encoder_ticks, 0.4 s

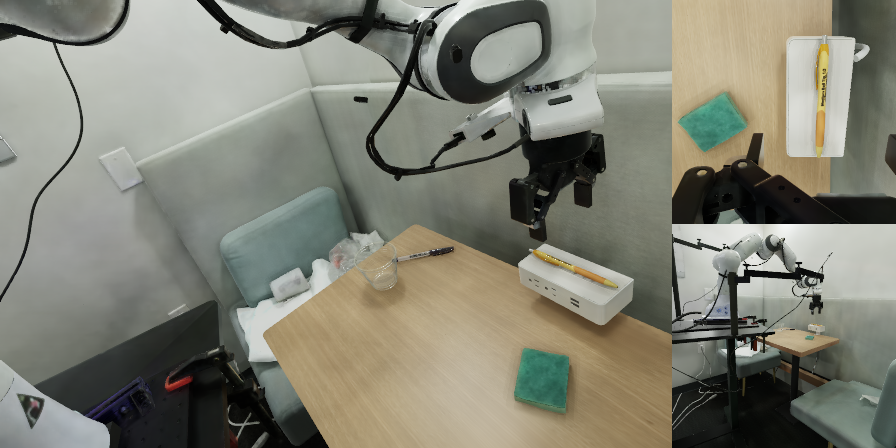R joints 10 52 -15 -82 16 135 72, 721 -22 186, 1 0 -100, 99 13 1, 88. Camera 379 -368 551, 12 86 -49, 88 -32 -35
2159,2636,1882,1113,2225,3583,2862,88

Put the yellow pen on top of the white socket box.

2172,2609,1874,1064,2220,3599,2852,88
